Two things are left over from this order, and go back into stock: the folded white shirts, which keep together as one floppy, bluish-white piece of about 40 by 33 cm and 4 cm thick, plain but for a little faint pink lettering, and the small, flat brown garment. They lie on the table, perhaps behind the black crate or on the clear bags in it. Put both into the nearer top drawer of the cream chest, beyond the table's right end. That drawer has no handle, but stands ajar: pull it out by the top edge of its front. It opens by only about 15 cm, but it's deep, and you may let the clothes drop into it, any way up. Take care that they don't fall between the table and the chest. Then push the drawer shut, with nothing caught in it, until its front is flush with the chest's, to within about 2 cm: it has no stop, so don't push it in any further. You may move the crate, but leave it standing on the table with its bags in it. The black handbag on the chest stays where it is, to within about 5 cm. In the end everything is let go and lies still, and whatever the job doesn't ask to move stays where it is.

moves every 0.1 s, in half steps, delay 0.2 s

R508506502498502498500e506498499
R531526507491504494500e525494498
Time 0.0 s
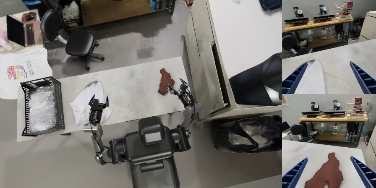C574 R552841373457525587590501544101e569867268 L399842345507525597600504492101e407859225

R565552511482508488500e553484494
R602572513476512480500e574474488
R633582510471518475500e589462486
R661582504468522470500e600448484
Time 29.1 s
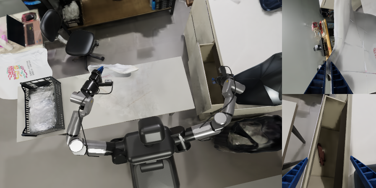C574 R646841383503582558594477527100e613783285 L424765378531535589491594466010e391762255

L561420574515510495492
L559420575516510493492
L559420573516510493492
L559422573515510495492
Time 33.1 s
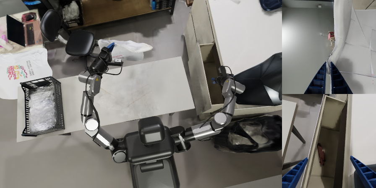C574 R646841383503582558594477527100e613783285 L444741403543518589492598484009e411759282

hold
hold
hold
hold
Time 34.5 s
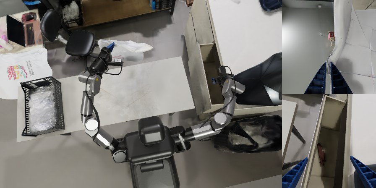C574 R646841383503582558594477527100e613783285 L446740402544517588491598485009e411760282

L532510479498516500492
L532510477498516500492
L532508477498516500492
L532508477498518500492
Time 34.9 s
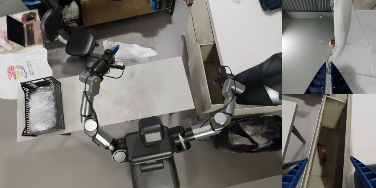C574 R646841383503582558594477527100e613783285 L454740396556517581490599486009e410760282

L534508477498518500492
L519510488498510500492
L515508489498508500492
L519510488498510500492
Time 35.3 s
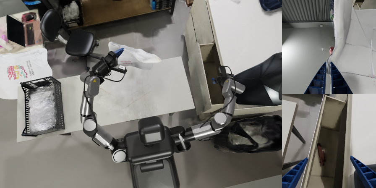C574 R646841383503582558594477527100e613783285 L461739391564517575488598487009e409761282

L520508486498510500492
L512508494
L509508496500504500492
L510508494500506500492
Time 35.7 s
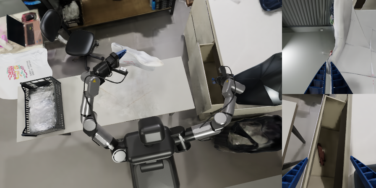C574 R646841383503582558594477527100e613783285 L464740389568518571488598488009e409762283

L510508494498506500492
L507508495498506500492
L507508495
L507508495498504500492e501496496
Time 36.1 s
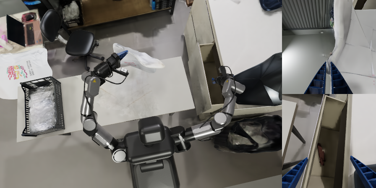C574 R646841383503582558594477527100e613783285 L467740387571517568487598489009e409762283

L505508497
hold
hold
hold
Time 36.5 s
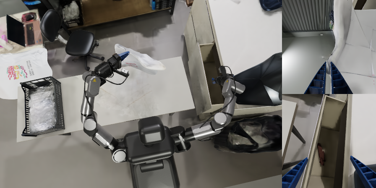C574 R646841383503582558594477527100e613783285 L468741386573518566486598488009e410761283

hold
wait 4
R493496505502500502500e500502502
R470486516503498507500e499502504
R438472531507494514500e496500507
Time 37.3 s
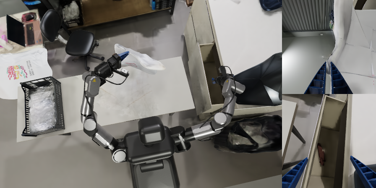C574 R645841383503581558594477527100e613783285 L468741386573518566487598488009e409761283

R403454546512488521500e496500509
R378434550513484525500e495498511
R353412552516482528500e493496513
R333390548518478531500e491492512
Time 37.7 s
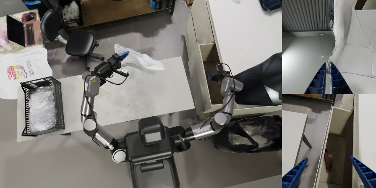C574 R629833390489578562594488531100e612783286 L468741386573518566487598488009e409761283

R320372533518474531500e488490516
R314354517518470529500e488486518
R310342495518466527500e486482517
R314334472517466524500e484478517
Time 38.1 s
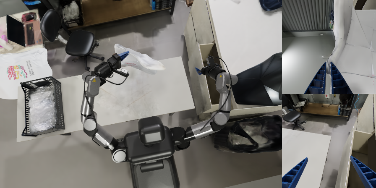C574 R594809397463565566589504546100e610781289 L468741386573518566487598488009e409761283

R323334447516466520500e483474512
R338338428517464514500e483472511
R354350411518466510500e482470506
R371364399517468506500e485470503
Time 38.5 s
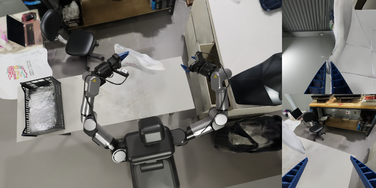C574 R559778387439552560574510566100e607777292 L468741386573518566487598488009e409761283

R391382393516472504500e485470501
R409400395514476501500e486472499
R428420403513480499500e486474497
R445438418511482496500e488478497
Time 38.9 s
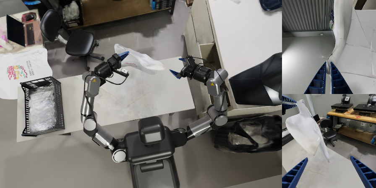C574 R537754367427544552560506580100e604771292 L468741386573518566487598488009e409761283

R463458438509488496500e492484498
R478476462504494499500e497492497
R489490483e498496498
R497498495
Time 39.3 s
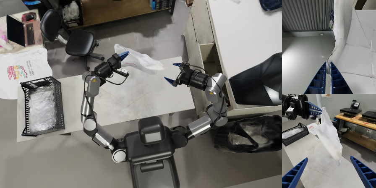C574 R529745354423542548553500585100e603768292 L468741386573518566487598488009e409761283

hold
hold
hold
R485514521499492496500
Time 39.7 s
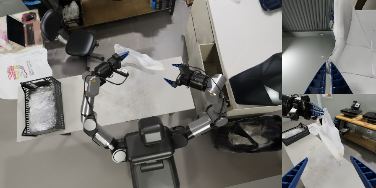C574 R529745354423542548553500585100e602768293 L468741386573518566487598488009e409761283

R473528545497486493500
R479528538495492495500
R479526536495492497500
R475530548497486495500
R479528536495490495500
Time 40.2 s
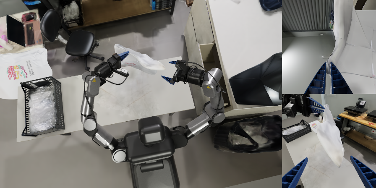C574 R524749361421546542546499589100e598767298 L468741386573518566487598488009e409761283

R476526532495494497500
R467526538499492496500
R457536537497494495500
R456534529
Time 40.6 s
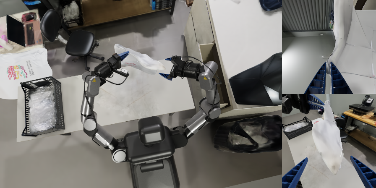C574 R519754369420549535540499592100e592767304 L468741386573518566487598488009e409761283

R460530524
R465528519
R470524514
R482516508
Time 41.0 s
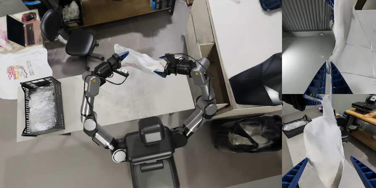C574 R511760374420550534539500592100e588768308 L468741387572518567487598488009e409761283

R486512507
R486510507
R486512507
R488512508
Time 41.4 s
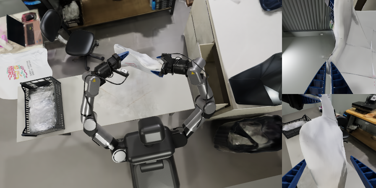C574 R507762375420550534539500592100e587769309 L468741386572518567487598488009e409761283

R488510508
R488510506
R488510506
R490510506
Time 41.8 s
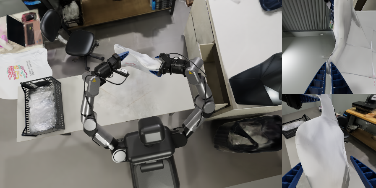C574 R505764376420550534539500592100e586769310 L468741386573518566487598488009e409761283

R495506503500500500460
R498504502500500500460
R498502502500500500460
R500500500500500500460
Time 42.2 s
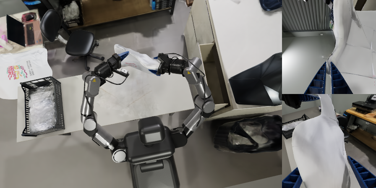C574 R504765376420550534539500592071e586769310 L468741386573518566487598488009e409761283

R500500500500500500460
R498500500500500500460
R498500500500500500460
R500500500500500500460
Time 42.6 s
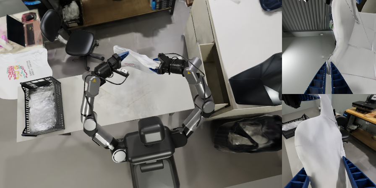C574 R504765377420550534539500592063e586769310 L468741386573518566487598488009e409761283

hold
hold
hold
hold
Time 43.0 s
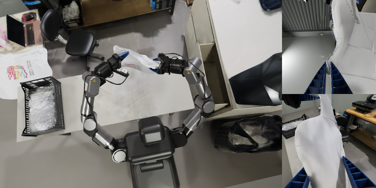C574 R504765377420550534539500592063e586769310 L468741386573518566487598488009e409761283

hold
hold
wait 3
R500500500502500500518
R500500500504500499518
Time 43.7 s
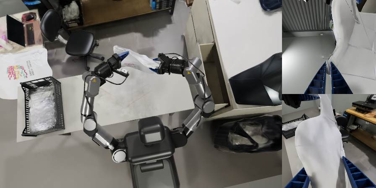C574 R504765377420550534539500592062e586769310 L468741386573518566487598488009e409761283

R500498500513498497515
R502498500520496494500
R502500500527496492500
R502500500530496493500
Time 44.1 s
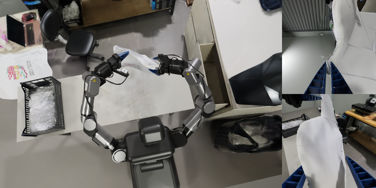C574 R503764376421549536537492593079e588770309 L468741386573518566487598488009e409761283

R502500498530494493493
R502502498531496491493
R502502498531496491487
R502502498529494490491
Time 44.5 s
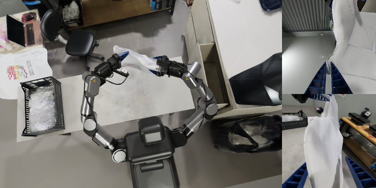C574 R503764377422544544533469589073e592771307 L468741386573518566487598488009e409761283

R504502501524496493485
R502502500522498495489
R502502498513498497460
R498502498504498499460
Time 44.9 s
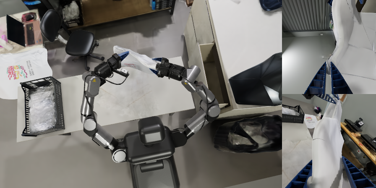C574 R504764377423539550529452583056e595772304 L468741386573518566487598488009e409761283

R498502498500500500460
R498502498500500500472
R498502500500500500477
R500502500500500500479
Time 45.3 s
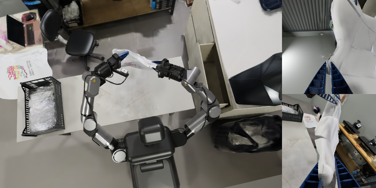C574 R504764376423539550528450582022e596773304 L468741387572518567487598488009e409761283

R500502500500500500479
R500502500500500498479
hold
hold
